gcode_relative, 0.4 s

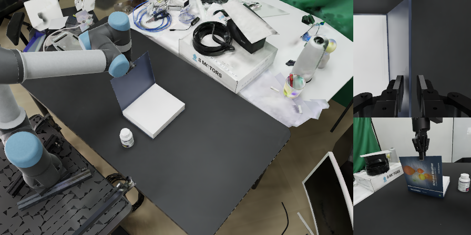R 524 47 247, 0 10 -99, -1 99 10, 16. Camera -21 -758 1310, 40 37 -84, 67 -74 -1

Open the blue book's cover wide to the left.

G91 G1 X-1.5 Y82.5 Z-44.6 A-17.0 B-0.3 C0.1 S31.8
